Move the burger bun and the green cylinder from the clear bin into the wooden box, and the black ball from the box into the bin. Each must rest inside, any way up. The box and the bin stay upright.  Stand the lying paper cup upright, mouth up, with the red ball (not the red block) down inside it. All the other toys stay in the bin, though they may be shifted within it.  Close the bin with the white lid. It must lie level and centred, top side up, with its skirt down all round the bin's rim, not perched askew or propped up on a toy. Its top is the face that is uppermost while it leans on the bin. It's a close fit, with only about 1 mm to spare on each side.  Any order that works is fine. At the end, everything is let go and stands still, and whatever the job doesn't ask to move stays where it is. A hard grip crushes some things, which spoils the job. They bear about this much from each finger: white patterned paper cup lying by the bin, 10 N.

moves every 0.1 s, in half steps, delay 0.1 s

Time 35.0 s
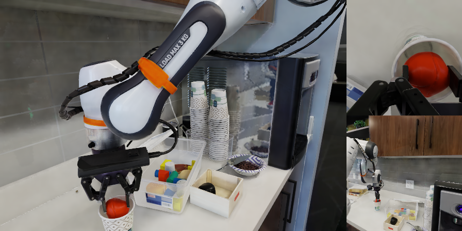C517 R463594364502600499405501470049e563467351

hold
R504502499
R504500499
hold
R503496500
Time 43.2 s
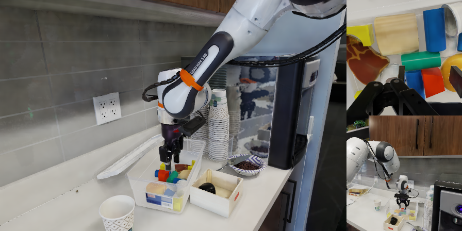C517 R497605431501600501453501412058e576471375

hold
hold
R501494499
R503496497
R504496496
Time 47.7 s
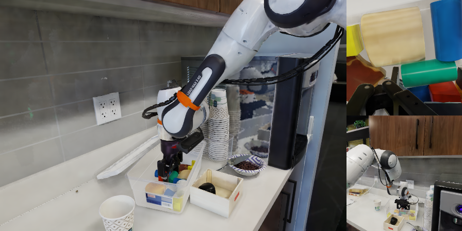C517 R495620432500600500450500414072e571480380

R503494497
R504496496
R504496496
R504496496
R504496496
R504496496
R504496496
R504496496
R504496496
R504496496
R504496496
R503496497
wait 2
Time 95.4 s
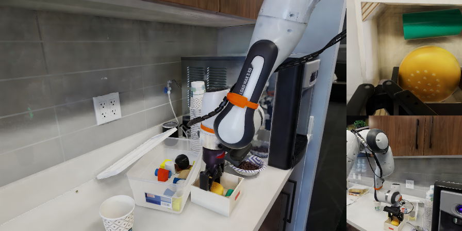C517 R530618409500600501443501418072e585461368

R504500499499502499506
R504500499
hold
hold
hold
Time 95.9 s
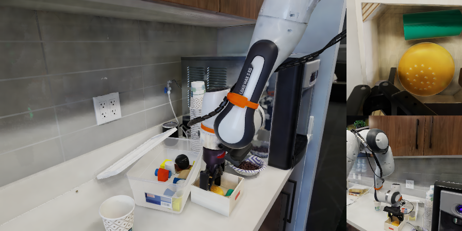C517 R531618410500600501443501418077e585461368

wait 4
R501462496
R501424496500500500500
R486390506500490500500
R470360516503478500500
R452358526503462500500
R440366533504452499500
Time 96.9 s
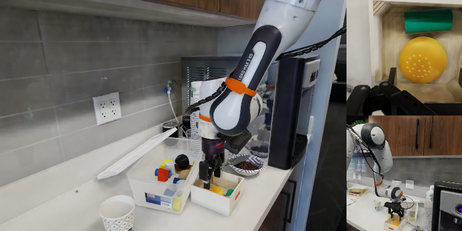C517 R530607410503600500446501416077e589457363

R430384538503446497500
R424398540500444497500
R423416542500442497500
R423428545500442497500
R423444545500442497500
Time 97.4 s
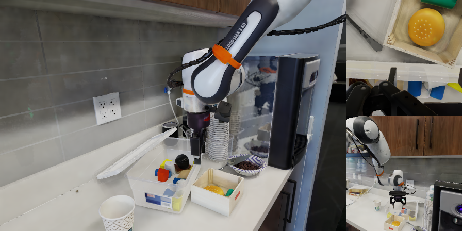C517 R520589417506600502474504403077e591453358

R421456543501440496500
R420470545500440494500
R418478543500440494500
R416484543500440494500
R414486545499440496500
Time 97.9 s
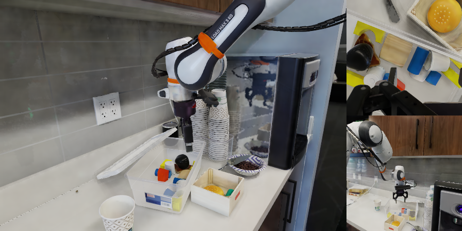C517 R510582423509599505507505400077e589456361

R413486543500440497500
R413486543500440497500
R414486542501440496500
R414484542500440494500
R414484542500440494500
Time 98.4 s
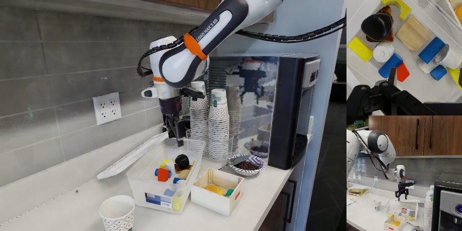C517 R500580430511599509540503409077e583461367

R411484542501440496500
R409488545500440497500
R409492545500442497500
R423494536500456497500
R430502532500468500500
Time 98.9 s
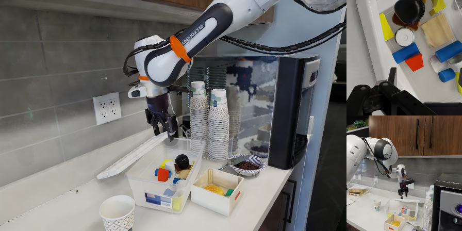C517 R489579437512598513568501427077e577468372

R435506526499478501500
R439508525499484501500
R444508523500486503500
R448506519500488503500
R452502517500490503500
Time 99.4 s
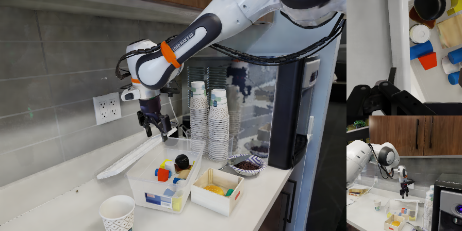C517 R483582441512598513575500433077e573475376

R456500516501490501500
R456498516501490501500
R456498516503490503500
R462498513503490503500
R468494510503492503500
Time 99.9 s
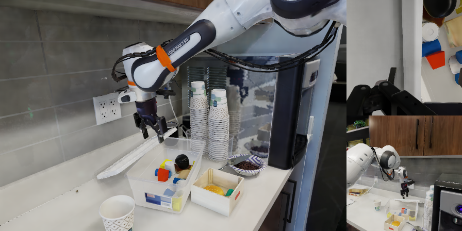C517 R479584442512598513576500435077e570479378

R473492510501492501500
R475490509501492501500
R476488507501492501500
R476490507503492503500
R479492504501494501500
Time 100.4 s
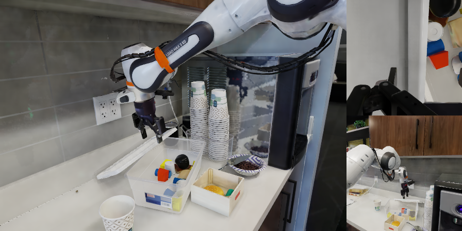C517 R478584443512598514577500436077e569480378

R486496503
R492498503
hold
hold
hold
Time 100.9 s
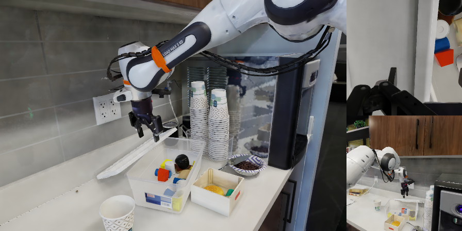C517 R475583444511598514578501438077e568481378

hold
hold
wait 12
R503512497499500501468
R503520494499500501468
R503524494497500503470
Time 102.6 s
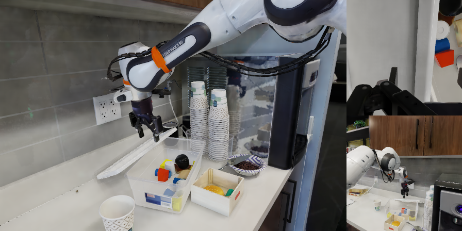C517 R475583444511598514578500438071e568482378

R501530496497502503480
R500530500499502504490
R497530500
R496532501
R494532503
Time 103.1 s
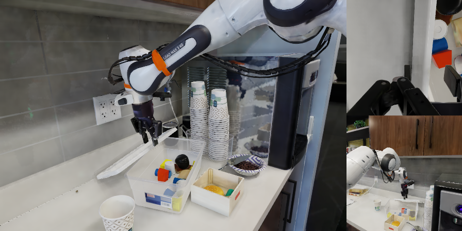C517 R477586443512598513578499438045e568482378

R493532504
R494526506
R494520506
R494514506
R494512506
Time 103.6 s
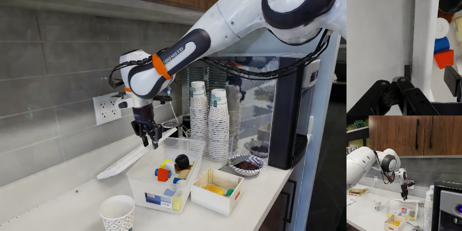C517 R477589442512599513578498438045e567483379

R494512506
R497512506
R499508504
R499504501
hold
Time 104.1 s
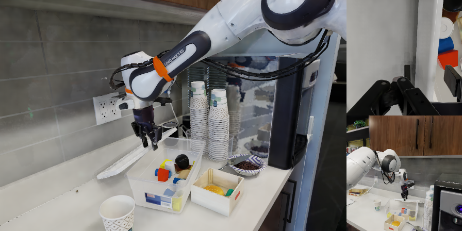C517 R476590443510599513578501437045e567484379

hold
hold
hold
R500498500501498499460
R500498500501498499460
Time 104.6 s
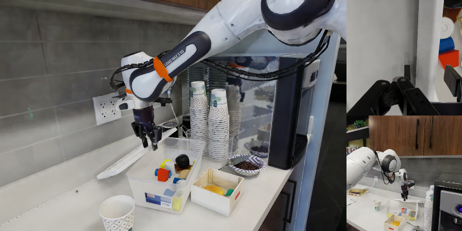C517 R476591443510599513578501437044e567484379

R500498500501500499460
R500498497500500500466
R500498497500500500473
R500498497500500500473
R500498497500500500473
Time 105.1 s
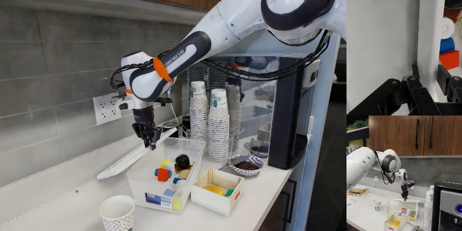C517 R476591443510599513578501437026e567484379

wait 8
R508492494
R514484489
R525464474
R536444463
R553438460502492513490
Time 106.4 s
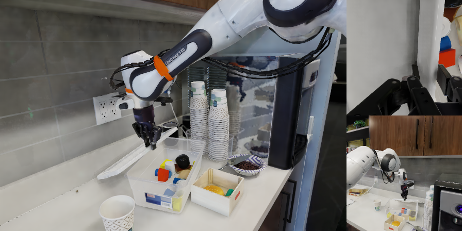C517 R477589441510598514578501437026e569481378

R569440461503486525490
R582456468505480535490
R594472475503474540490
R600484475505470541490
R600488475506470542490
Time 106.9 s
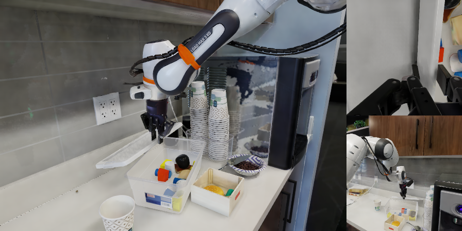C517 R484581438491598518582517445026e582466373

R603494466506470542490
R604496462508470541490
R583494469507478530490
R580498469510482524490
R570498468510484521490
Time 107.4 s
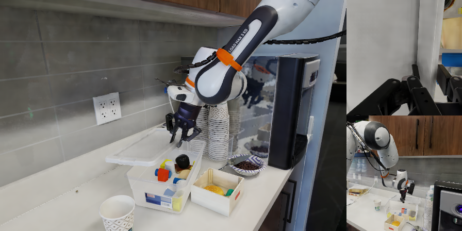C517 R501583432464592516582539458026e599457370

R562498468509484520490
R546496481509488514490
R540494491507492513490
R525492497506492514490
R517492497506492514490
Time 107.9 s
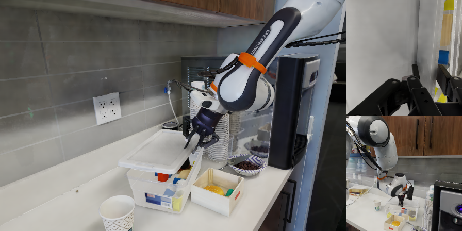C517 R512585425455588516581547466026e609455370

R513492501504494516490
R507492504503494514490
R501490507503494514490
R500488508504494513490
R499486510504494513490
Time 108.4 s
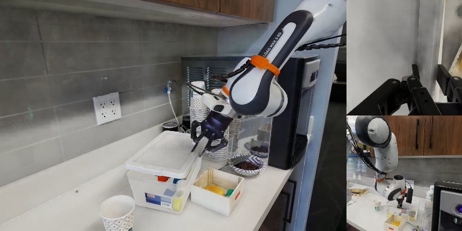C517 R518587422451586515580551468026e615455371

R499486510504494513490
R494484514506494511490
R490484518504496510490
R486482520504496510490
R482480521504496507490
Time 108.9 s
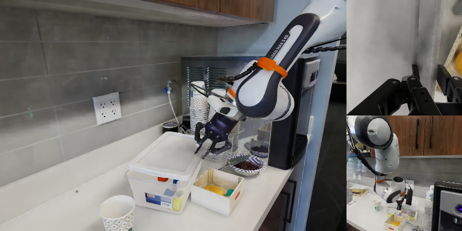C517 R520588420449585515579553469026e619457373

R482480521504496507490
R483480523504496507490
R486482523504498507490
R489486520503498506490
R492492511
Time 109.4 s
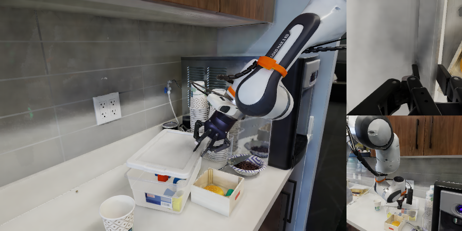C517 R519586422447583515578555471026e620457373

R494498503
hold
hold
hold
hold
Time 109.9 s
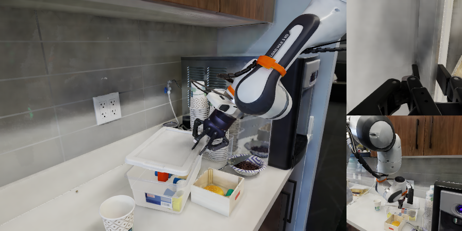C517 R518585423445582515577557471026e621458375

hold
R503510500
R504520501
R504528501
R503534500
R500534500
R499532501500500503490
R497524503
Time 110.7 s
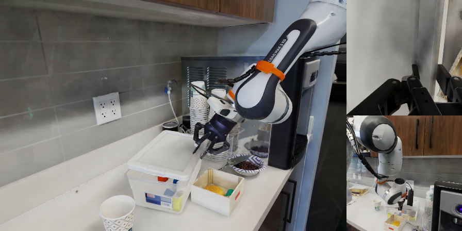C517 R519589423446583515578556471026e619459377

R496516504
R496510504
R494506500
R494504497
R493504493
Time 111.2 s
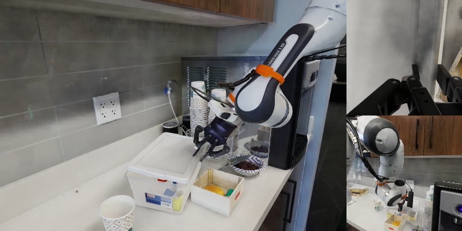C517 R518591422445582515577557471026e619461379

R494506489
R496510490503500497490
R500514492506502494490
R503512494506502494490
R504510496503502494490
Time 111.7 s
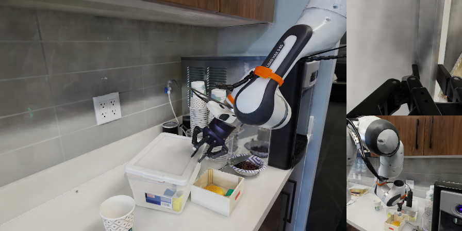C517 R517591421445582515577557473026e618461379

R507506496503502494490
R510504498503504494490
R508502500503504494490
R508500500501504496490
R508498500
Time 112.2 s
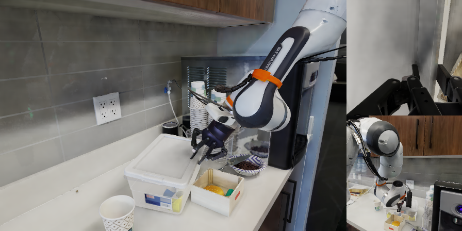C517 R516593421445582516578557474026e615461379

R508498500
R507500501
R503500500
hold
hold
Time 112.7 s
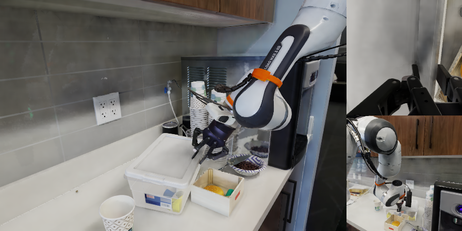C517 R517592421447583517579556473026e614460377

hold
hold
R499500501500500500516
R499500501500500500516
R499500501500500500516
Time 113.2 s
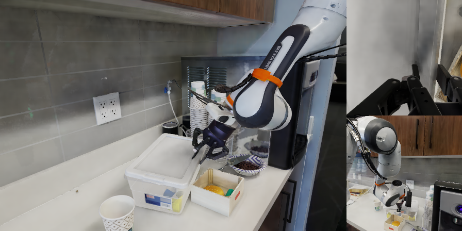C517 R518592421447583517578556473029e614460377

R500502500500500500510
hold
hold
hold
hold
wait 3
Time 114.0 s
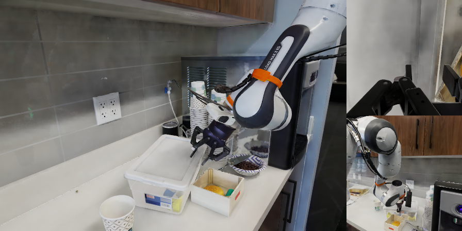C517 R518592421447583517578556473042e614460377

hold
R497494500
R496486501
R490486504
R486484506
R482488507
R479492507
R483494503
R489496503
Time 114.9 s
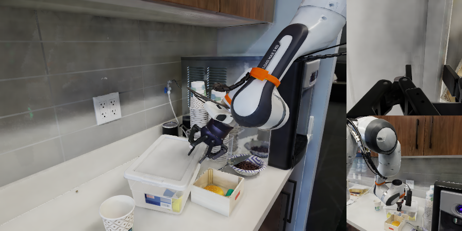C517 R515591422446582518578557473042e613460377

R494498503
R497498503
R499500504
hold
hold
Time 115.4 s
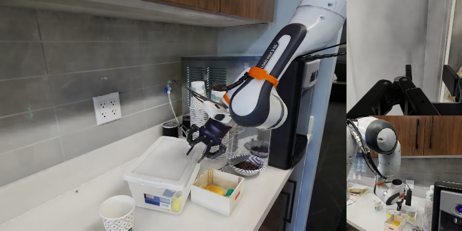C517 R514591422446582518578557473042e613460377

hold
hold
hold
hold
hold
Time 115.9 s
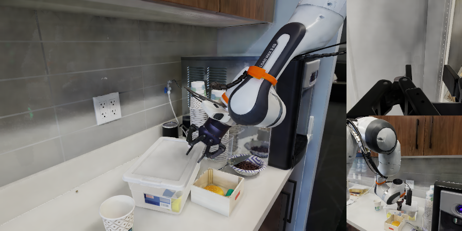C517 R514591422447583517578556473042e613459377

R513484496500500500540
R527468490500500500540
R525428491500500500540
R525396491500498500535
R521374493501498499526
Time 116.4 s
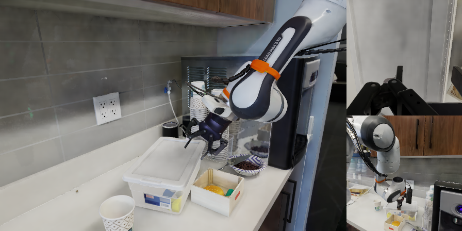C517 R514584422446583516578556472067e617457373

R518366496503498497517
R517406497506500497508
R514444500
R511476503
R507486504
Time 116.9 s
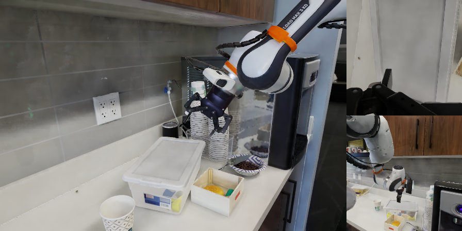C517 R516567421447584515579555472088e628451361

R504486507
R502482510506500503500
R500484508
R499488507
R499492504
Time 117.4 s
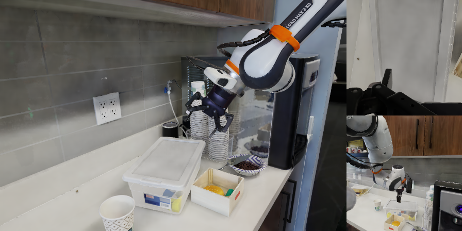C517 R517566421448584517579555472088e628451360

R499496501
R497496500
R497498500
hold
hold
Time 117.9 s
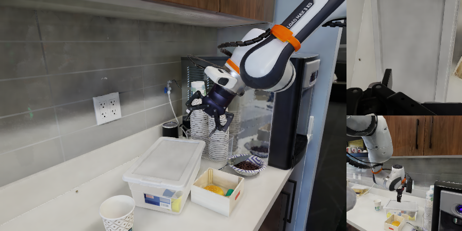C517 R517565422447583517579555473088e628451359

hold
hold
hold
hold
hold
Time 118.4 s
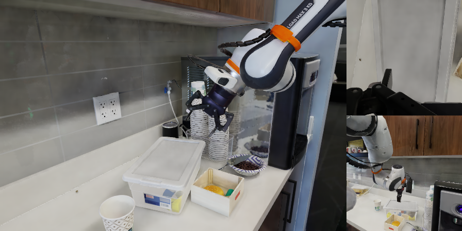C517 R517565422447583518579556473088e628451359

hold
hold
hold
hold
hold
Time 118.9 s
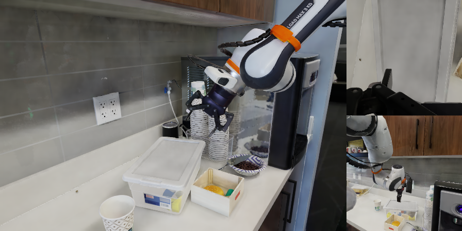C517 R517565422447583518579556473088e628451359

hold
hold
hold
hold
hold
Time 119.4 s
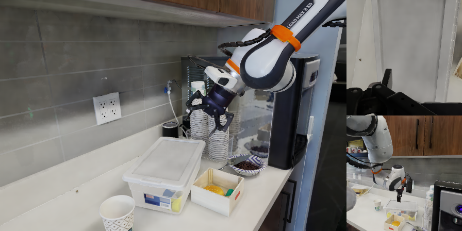C517 R517565422447583518579556473088e628451360

done
